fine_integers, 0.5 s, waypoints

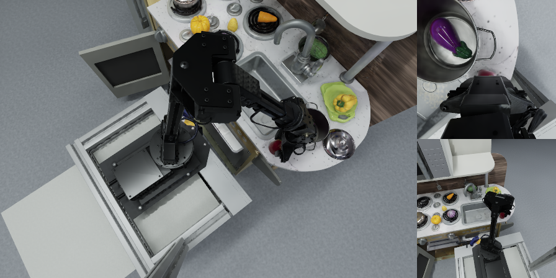R 237 -144 99, 1 0 -100, -68 -74 -1, 35. Camera -4 -153 675, 16 22 -96, 81 -58 0
23693,-14427,9857,-29239,11425,-130,3466

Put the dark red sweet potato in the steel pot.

23721,-14339,13651,-29205,11311,-39,0
